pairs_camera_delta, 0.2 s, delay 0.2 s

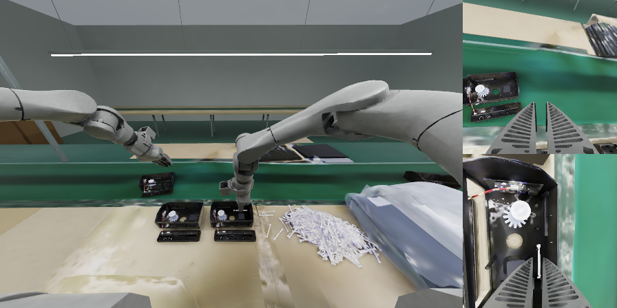R 44 280 686, 0 76 66, -1 -66 76, 14. L -332 54 699, 16 45 88, 98 -14 -10, 19. Base. Camera 595, 0 -89 -46

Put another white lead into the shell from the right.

R: position x=+2 y=-46 z=-43 rotation rx=-0.1 ry=-1.4 rz=-0.9 grip=+1 | L: position x=+0 y=+0 z=+0 rotation rx=-0.1 ry=+0.0 rz=-0.1 grip=+1
